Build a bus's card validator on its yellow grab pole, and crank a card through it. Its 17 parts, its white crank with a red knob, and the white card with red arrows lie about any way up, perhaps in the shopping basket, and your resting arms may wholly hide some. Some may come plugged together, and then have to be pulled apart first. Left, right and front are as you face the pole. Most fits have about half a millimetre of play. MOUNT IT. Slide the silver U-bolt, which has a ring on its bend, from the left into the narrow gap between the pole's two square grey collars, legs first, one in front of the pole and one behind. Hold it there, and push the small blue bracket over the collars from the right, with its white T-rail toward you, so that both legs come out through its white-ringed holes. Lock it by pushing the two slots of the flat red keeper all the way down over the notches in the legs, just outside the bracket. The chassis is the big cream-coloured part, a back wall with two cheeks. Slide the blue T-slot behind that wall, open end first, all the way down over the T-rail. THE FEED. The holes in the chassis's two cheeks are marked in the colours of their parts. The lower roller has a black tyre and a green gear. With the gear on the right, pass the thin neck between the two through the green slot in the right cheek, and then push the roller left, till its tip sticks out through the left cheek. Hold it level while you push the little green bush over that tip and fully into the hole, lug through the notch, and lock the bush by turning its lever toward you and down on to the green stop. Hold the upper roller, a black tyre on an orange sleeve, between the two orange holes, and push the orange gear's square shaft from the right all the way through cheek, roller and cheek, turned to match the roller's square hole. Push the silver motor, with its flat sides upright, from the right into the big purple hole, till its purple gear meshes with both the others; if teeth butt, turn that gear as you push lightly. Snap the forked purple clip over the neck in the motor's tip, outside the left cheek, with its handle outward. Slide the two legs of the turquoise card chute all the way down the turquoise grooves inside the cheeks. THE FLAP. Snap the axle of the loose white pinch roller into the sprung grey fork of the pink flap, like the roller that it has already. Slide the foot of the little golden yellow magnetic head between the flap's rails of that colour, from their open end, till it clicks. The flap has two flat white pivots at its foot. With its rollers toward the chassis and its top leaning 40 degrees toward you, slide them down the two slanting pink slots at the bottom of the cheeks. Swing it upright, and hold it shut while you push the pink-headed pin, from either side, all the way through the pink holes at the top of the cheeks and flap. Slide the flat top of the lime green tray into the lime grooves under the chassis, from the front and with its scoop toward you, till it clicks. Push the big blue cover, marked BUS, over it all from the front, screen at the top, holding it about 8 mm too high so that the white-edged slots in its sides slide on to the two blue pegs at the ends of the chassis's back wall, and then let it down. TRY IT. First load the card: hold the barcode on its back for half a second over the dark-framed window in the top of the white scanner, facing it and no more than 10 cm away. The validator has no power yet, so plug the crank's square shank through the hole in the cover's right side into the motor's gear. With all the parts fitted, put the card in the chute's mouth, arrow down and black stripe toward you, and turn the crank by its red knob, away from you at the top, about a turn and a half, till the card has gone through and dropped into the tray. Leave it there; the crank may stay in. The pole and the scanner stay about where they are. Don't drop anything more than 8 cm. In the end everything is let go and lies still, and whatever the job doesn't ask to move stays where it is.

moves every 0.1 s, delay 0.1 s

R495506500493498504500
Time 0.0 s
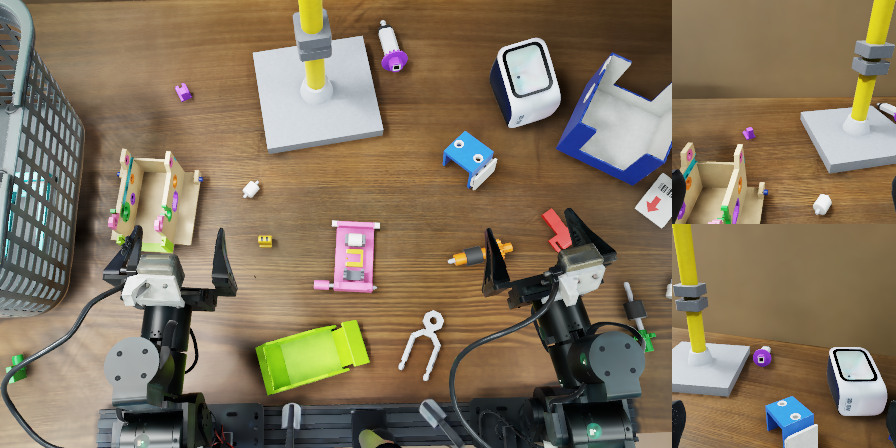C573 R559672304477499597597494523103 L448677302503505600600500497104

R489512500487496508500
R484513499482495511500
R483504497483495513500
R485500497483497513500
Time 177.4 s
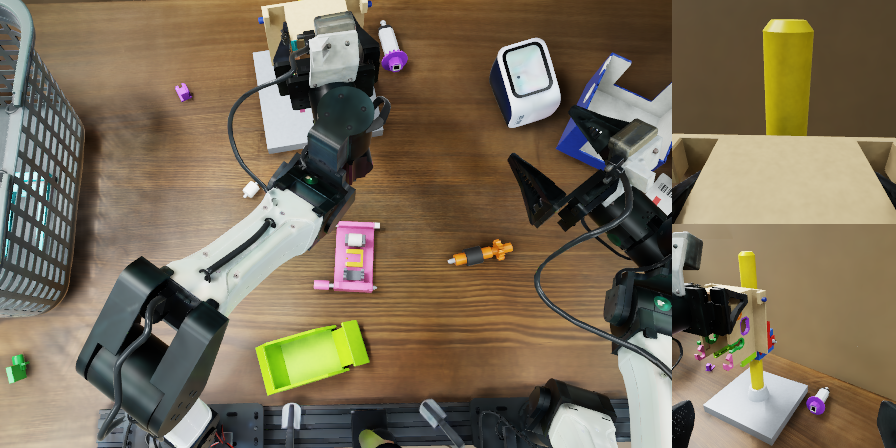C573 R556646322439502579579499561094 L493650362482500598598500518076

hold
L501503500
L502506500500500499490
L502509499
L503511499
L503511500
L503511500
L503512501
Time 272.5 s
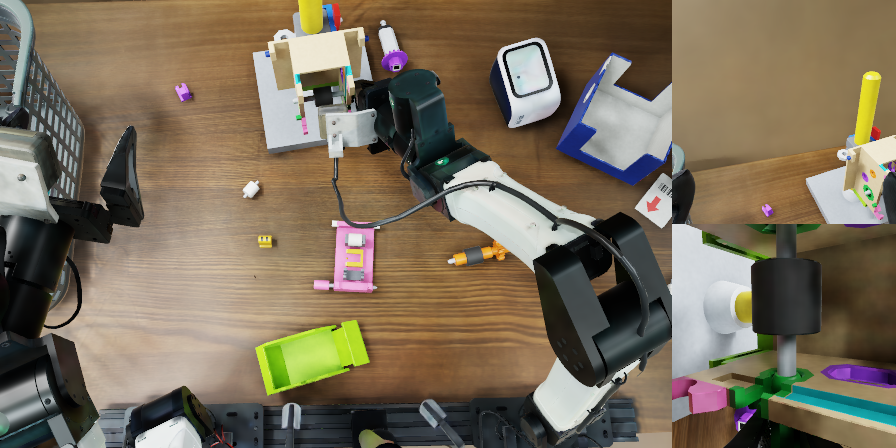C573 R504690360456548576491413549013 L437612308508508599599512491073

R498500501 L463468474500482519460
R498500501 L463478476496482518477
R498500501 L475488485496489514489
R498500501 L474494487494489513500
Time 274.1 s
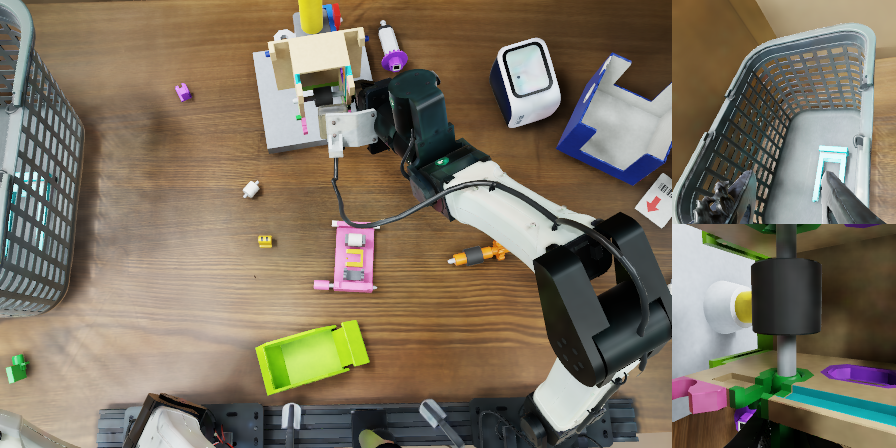C573 R504690360456548576491413549013 L396620285454540579586542529033

R498500501 L484512488493500502500
R498500501 L486514487494501500500
R498500501 L485518484494500499500
R498500501 L482521480493500498500
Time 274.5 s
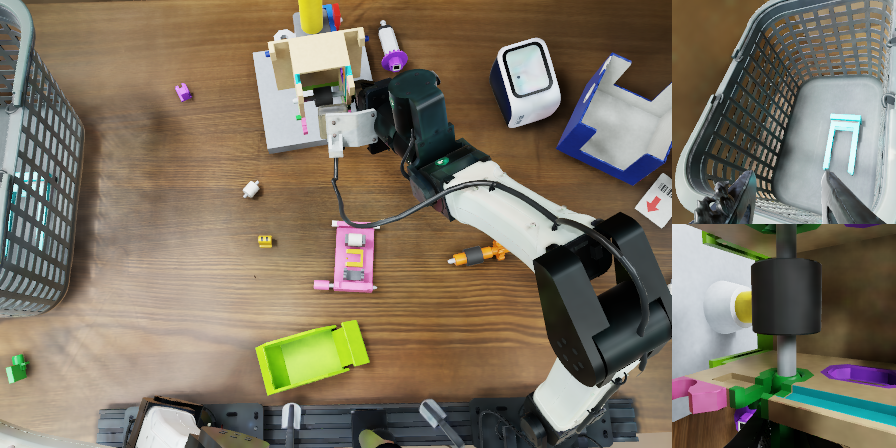C573 R504690360456548576491413549013 L388628278451549573586541530033

R498500501 L489516487495502499500
R498500501 L489520486495502498500
R498501501 L490522483496502497500
R498500501 L487530478496501494500
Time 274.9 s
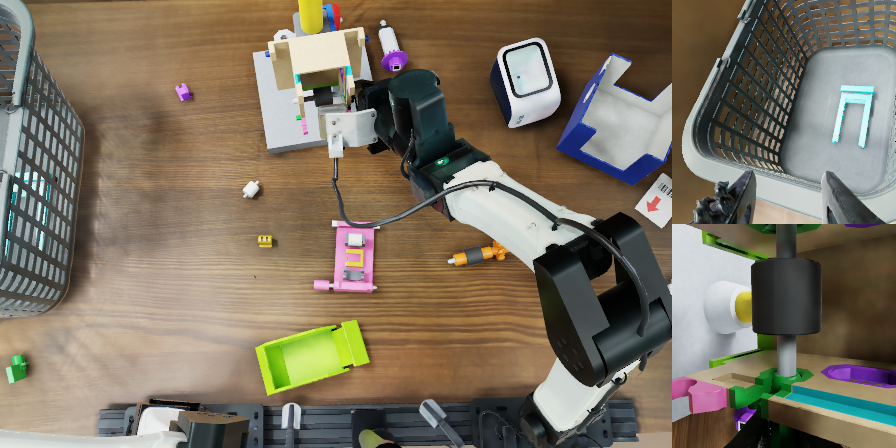C573 R504690360456548576491413549013 L383634271451555567586540531033

R498500501 L490524486497502495500
R498501501 L493524485498503495500
R498500501 L495525481499502495500
R498500501 L493531476499501493500
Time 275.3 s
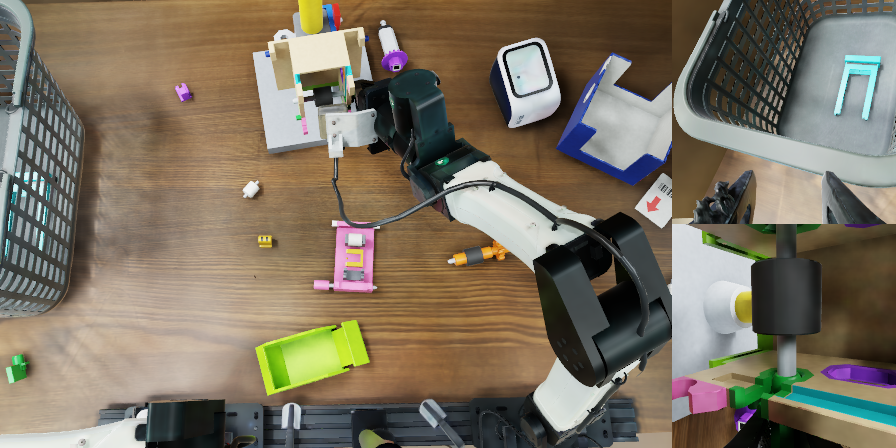C573 R504690360456548576491413549013 L379642264453562563588534532033

R498500501 L495524485500503495500
R498500501 L496524485502503495500
R498500501 L498525482503503495500
R498500501 L497531478504502493500
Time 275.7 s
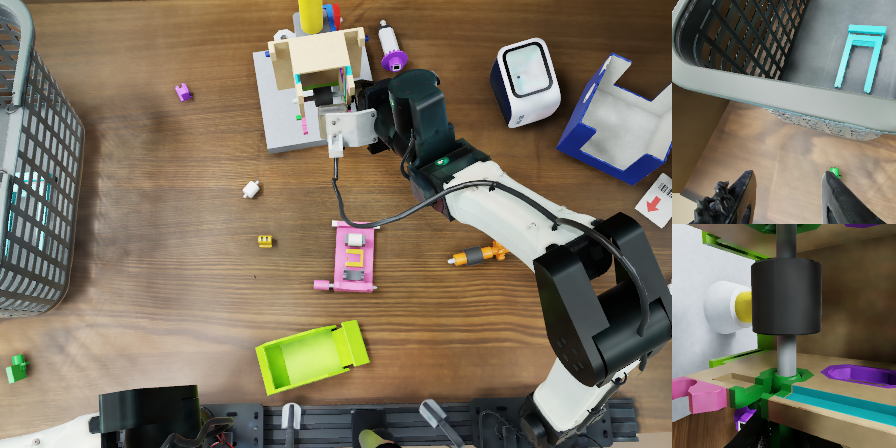C573 R504690360456548576491413549013 L377651256456567561590528534033

R498500501 L498523486504503496500
R498500501 L499523486505503497500
R498501501 L501525484506502496500
R498500501 L500532480508501495500
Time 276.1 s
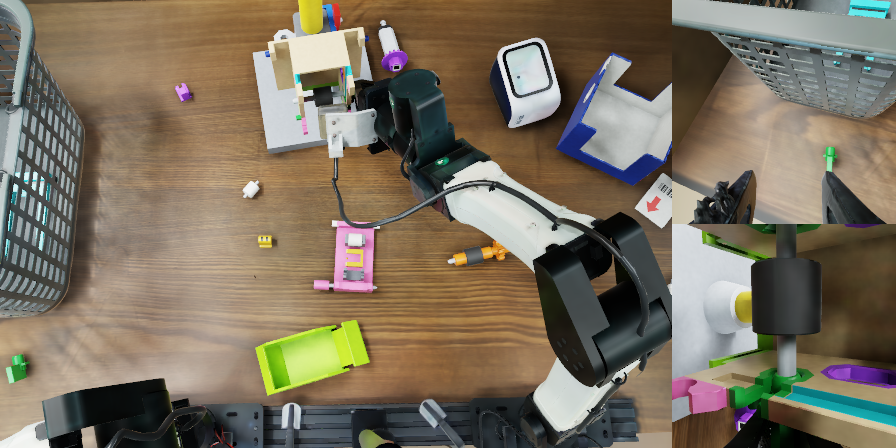C573 R504690360456548576491413549013 L376660248460568561591521537033

R498501501 L500524487507502496500
R498500501 L501524490508502498500
R498500501 L502526489509502499500
R498500501 L502534486511501497500
